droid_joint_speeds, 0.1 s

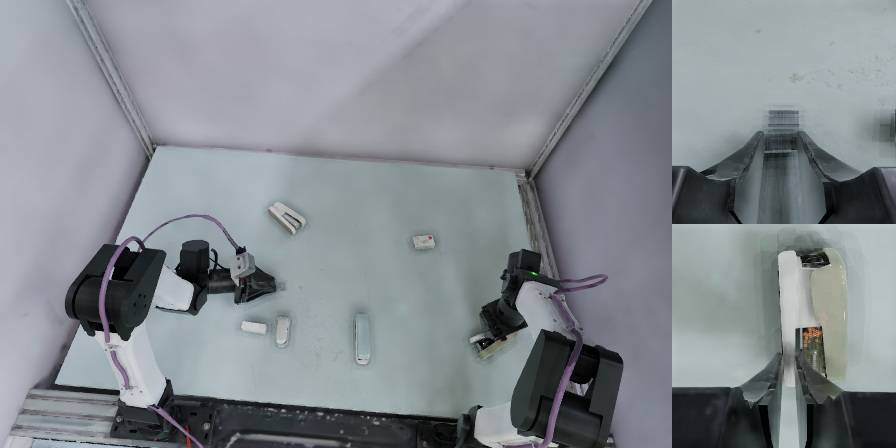R joints -15 89 49 -44 11 50, 239 -375 38, 7 -22 -97, -91 -41 2, 9. L joints -3 112 31 43 65 35, 320 140 24, 28 -93 -24, -96 -29 0, 23. Camera -84 -28 938, 54 2 -84, 7 -100 2

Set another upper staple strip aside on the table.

[-0.02, 0.00, 0.00, 0.00, 0.00, -0.02, 1.00, 0.01, 0.02, 0.01, 0.00, 0.02, -0.03, 1.00]
